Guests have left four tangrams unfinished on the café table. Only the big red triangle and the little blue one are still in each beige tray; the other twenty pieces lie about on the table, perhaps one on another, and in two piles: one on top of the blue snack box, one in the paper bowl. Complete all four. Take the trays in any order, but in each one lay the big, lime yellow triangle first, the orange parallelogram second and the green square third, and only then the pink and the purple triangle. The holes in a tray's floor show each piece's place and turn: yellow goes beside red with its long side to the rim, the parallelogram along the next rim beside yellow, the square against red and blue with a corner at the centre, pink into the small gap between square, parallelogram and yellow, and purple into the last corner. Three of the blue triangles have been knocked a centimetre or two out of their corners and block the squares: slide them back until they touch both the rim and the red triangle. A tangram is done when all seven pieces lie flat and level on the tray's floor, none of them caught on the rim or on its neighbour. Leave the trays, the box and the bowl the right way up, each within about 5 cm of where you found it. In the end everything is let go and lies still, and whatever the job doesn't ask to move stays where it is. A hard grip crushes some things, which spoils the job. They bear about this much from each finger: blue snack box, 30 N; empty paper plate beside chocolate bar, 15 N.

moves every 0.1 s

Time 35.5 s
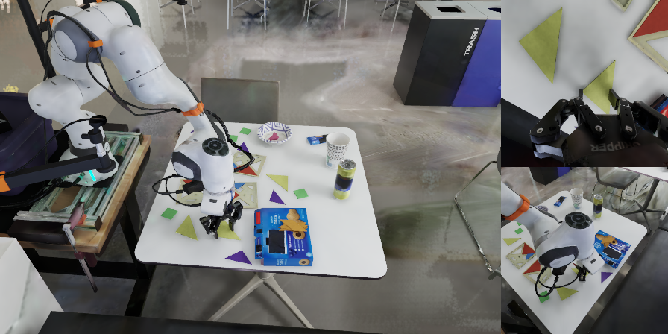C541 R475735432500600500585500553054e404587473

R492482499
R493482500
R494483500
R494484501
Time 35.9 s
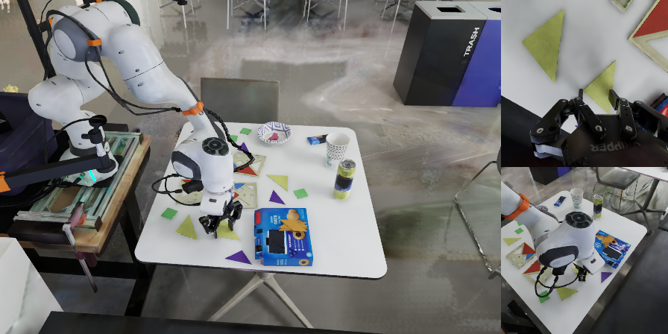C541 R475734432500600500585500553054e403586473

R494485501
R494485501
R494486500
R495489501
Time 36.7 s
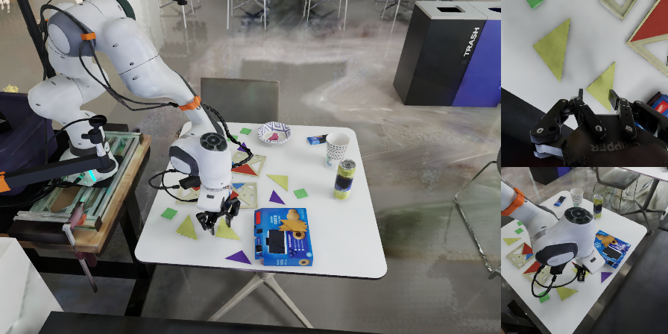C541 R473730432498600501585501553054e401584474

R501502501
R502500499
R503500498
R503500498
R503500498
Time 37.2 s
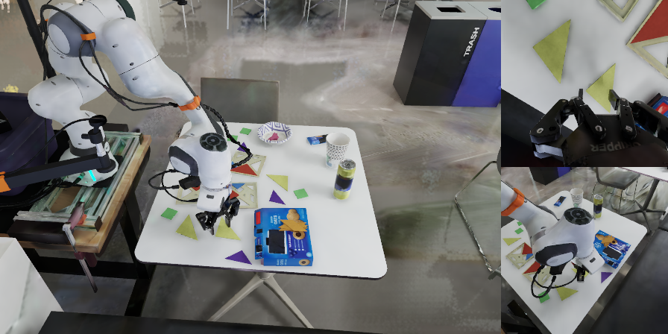C541 R473730432498600501585501553054e401584474

R502500498
R502500499
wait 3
R502495504
R504489507500502500500
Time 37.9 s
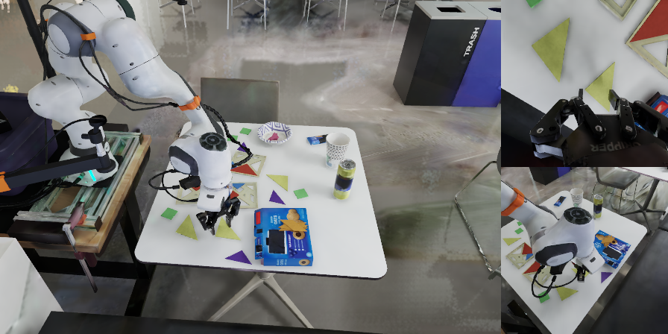C541 R473729432499600501585500553054e401583475

R510485524501507500500
R514483540502512500500
R518486560504516500500
R519489573505519501500
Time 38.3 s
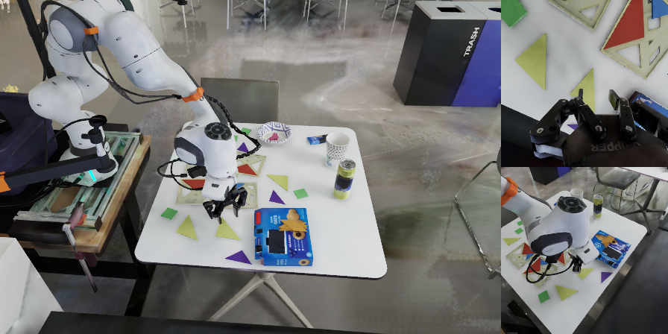C541 R480726443502600503590496544054e401582479

R519493578505521501500
R519495577505523502500
R519497576505523502500
R519498574506523501500
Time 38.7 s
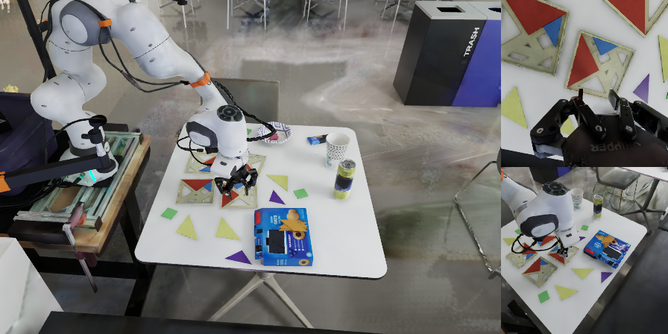C541 R488725467504600509597494525054e403580486

R519498573506523501500
R520498571505524501500
R521499571505524501500
R523500571505524502500
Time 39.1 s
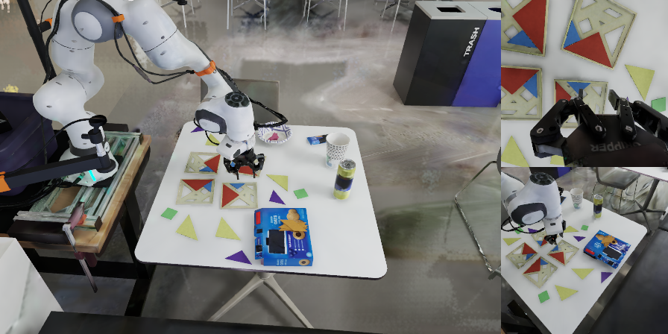C541 R494724490506599515600493502054e405580493

R525504572506523502500
R528507571506523502500
R528514562505521502500
R527521554505519502500
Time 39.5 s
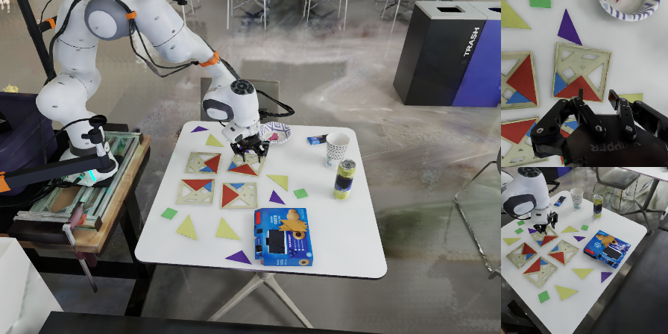C541 R500723511509598519598495482054e408582499

R521525534503513502500
R516527518502509502500
R512521506501506502500
R509514501501505501500
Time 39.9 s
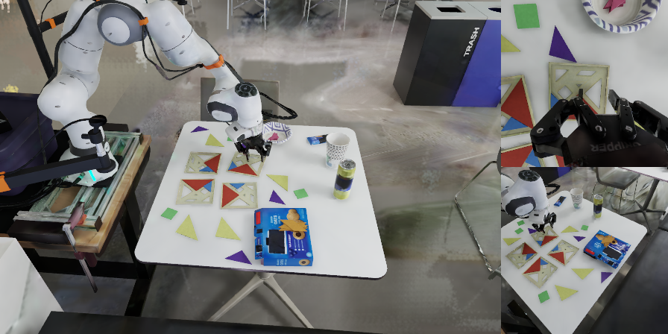C541 R503729518509597521597496475054e412586501

R508509501500504501500
R507505501500504501500
R506504501500503501500
R506505501500503501500
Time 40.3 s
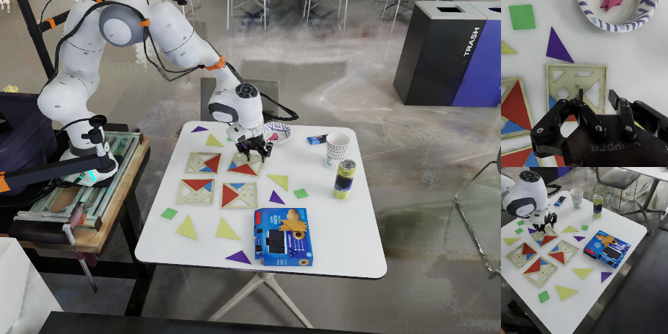C541 R504729518510597521596496472054e413587501

R505505501
R503505501
R501503500
hold
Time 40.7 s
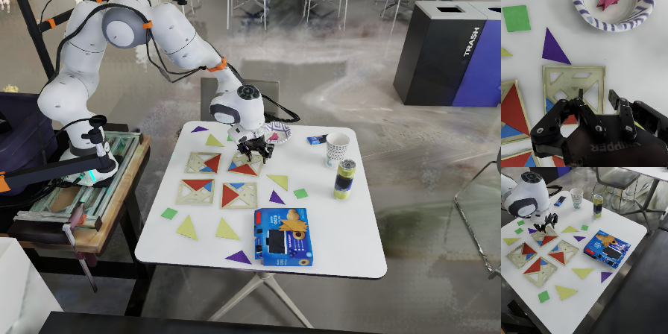C541 R505731518509597521596497471054e414588501

hold
hold
hold
R498499500
R498499500
R498499500
R498499500
R498499500
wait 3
R497495495499499500519
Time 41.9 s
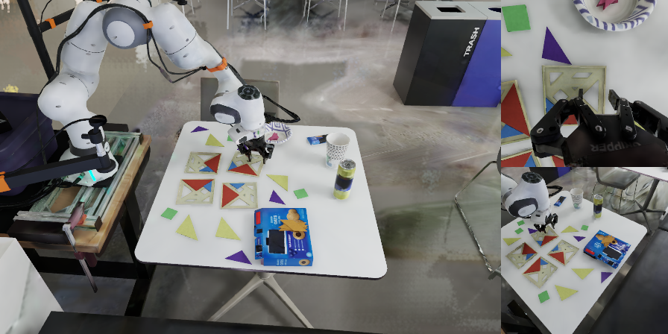C541 R505731518509597521596497471055e414588501

R495491491499498500519
R484489476498495500517
R473488464497491500508
R459490448495488500500
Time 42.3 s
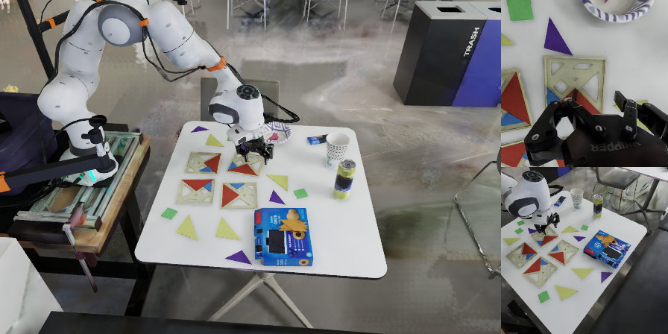C541 R502729512508598519597497475073e412586500

R449492439494486500500
R443493435494485500500
R441494436495485499500
R442495437495484499500
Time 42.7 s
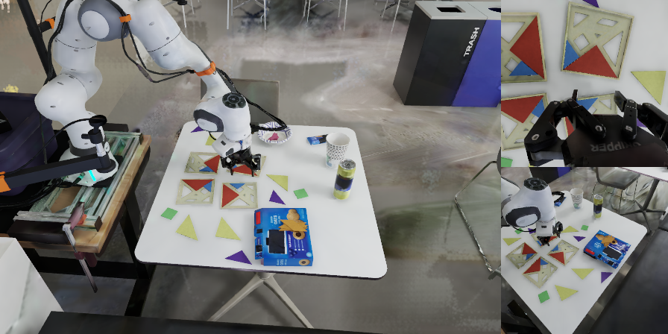C541 R489728492505599515599497487073e405581495

R443495437494484499500
R445496438494484499500
R446496439494484499500
R447496439494484499500
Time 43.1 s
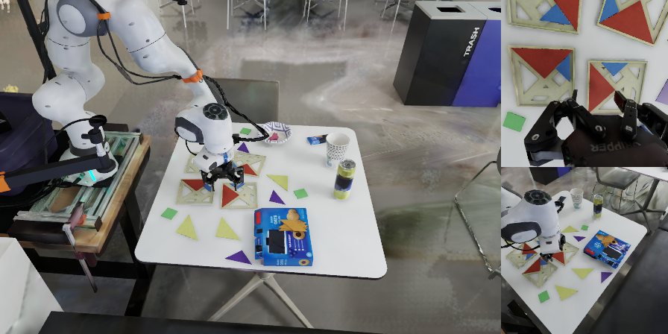C541 R473728472501599511600498502073e398577490

R448497438494483498500
R449498438494483498500
R449499438494483498500
R449503439494484499500
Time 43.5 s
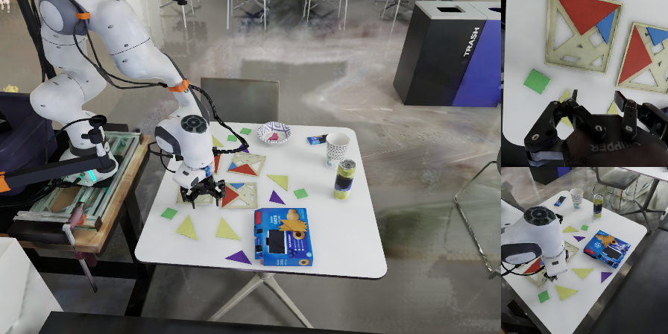C541 R458728453499600507599500516073e393575485

R450507440494484499500
R458515450495485499500
R466521460495487499500
R480525476496490499500
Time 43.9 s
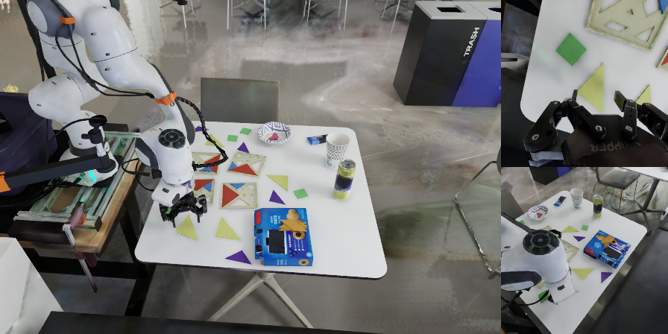C541 R445731437498600503596501527073e391575480

R491526489497493499500
R499520496498496498500
R502513498499497498500
R504508498499498498500
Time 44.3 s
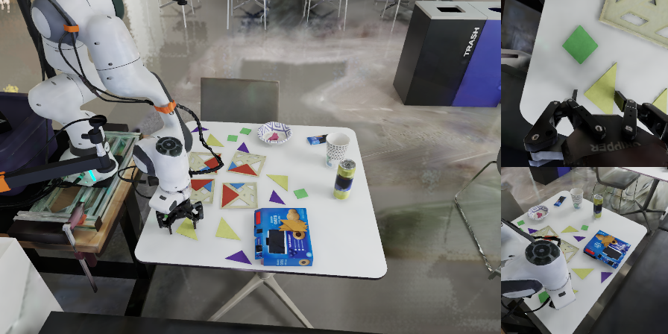C541 R442736436497600502596502529073e393577478

R505504497499498498500
R505504497499498497500
R505504497499498497500
R504504498
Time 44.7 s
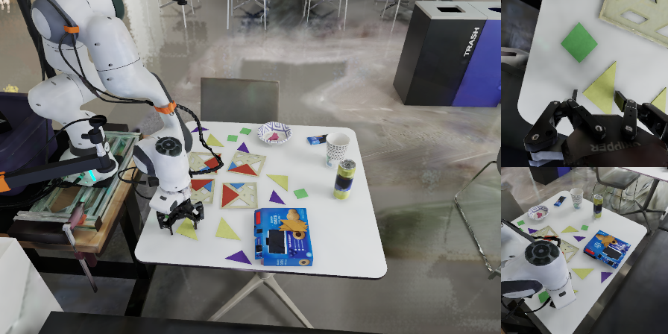C541 R443736435498600501595501530073e393577477

R502504499
R501502500
hold
hold
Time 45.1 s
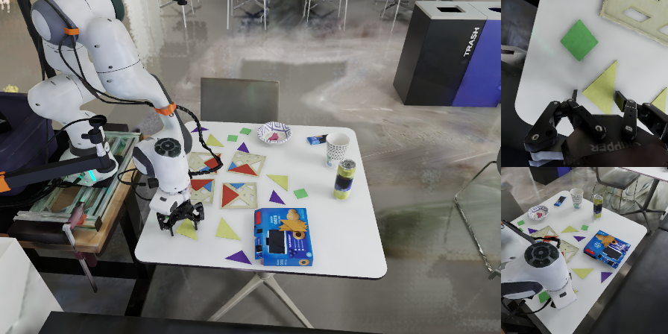C541 R443736435499600501595500531073e394578477

hold
R500501501
R500502501
R500502501
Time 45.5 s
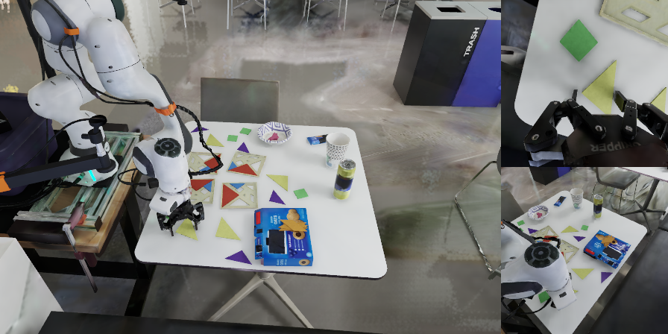C541 R443736435500600501595500531073e394578477

R500502501
R499502501
R499502501
R499502501
R499502501
R499502501
R499502501
R500502501
R499502501
R499502501
R499502501
R499502501
R499502501
R499502501
R499503501
R499504501
R499504501
R499504501
R499504501
R499504501
R499504501
R499504501
R499504501
R499504501
R499504501
R499504501
R499504501
R499504501
R499504501
R499504501
R499504501
R499504501500500501482
R499504501500500501482
R499502501500500501484
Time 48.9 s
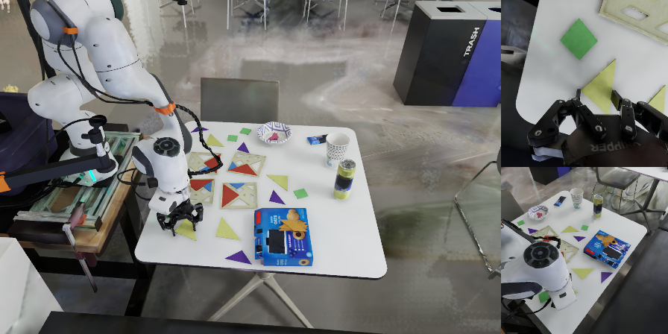C541 R443736434500600501595500530060e393577477

R497502504500499501494e501500501
R498503504
R498503504
R498503504
R498503504
R498503504
R498503504
R498503504
R498495504
R499488504
R499475510499485501500
R499462517498472501500
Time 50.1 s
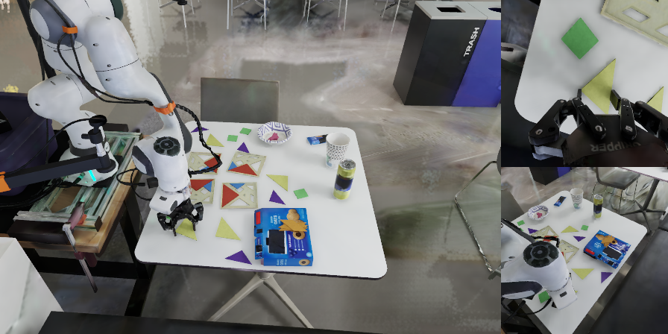C541 R444735435500600500593500537058e392577478

R497458526497456502500
R494458532497446502500
R491466536496440503500
R489474536496438504500
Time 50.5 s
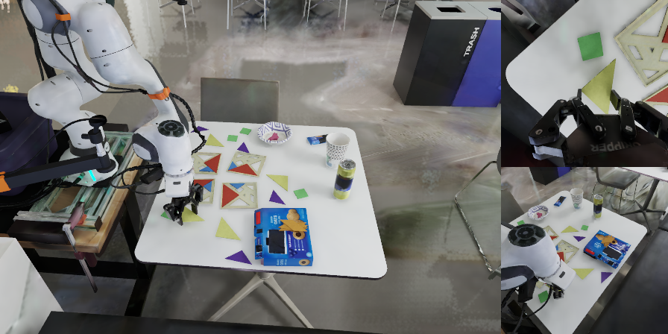C541 R446728443500600498561502579058e387572483

R488480535495437505500
R489484533495436505500
R490485532495436505500
R492486531495436505500
